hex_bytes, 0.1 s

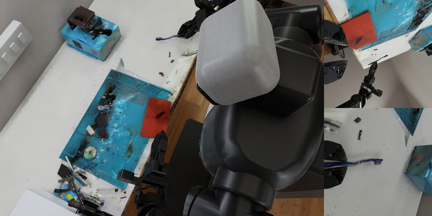R 85 922 731, -71 70 -3, -11 -6 99, 10. L -6 896 238, 12 18 98, 46 -88 11, 29. Camera 959, 0 93 36, 100 0 0

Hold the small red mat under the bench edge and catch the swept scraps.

81780780984382E732FFF7C67F37D27F285978E9F3
